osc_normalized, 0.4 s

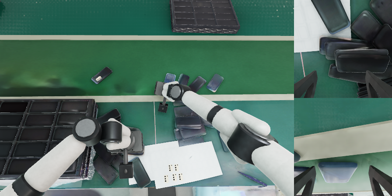R 603 -3 16, 50 -13 -86, 25 97 0, 70. L 292 181 132, -4 -2 -100, -3 100 -2, 63. Camera 187 128 754, 45 -3 -89, -4 -100 2

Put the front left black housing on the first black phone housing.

[-0.048, -0.031, 0.104, 0.001, 0.026, 0.063, -0.55, -0.022, 0.024, -0.016, 0.006, -0.003, 0.054, -0.42]
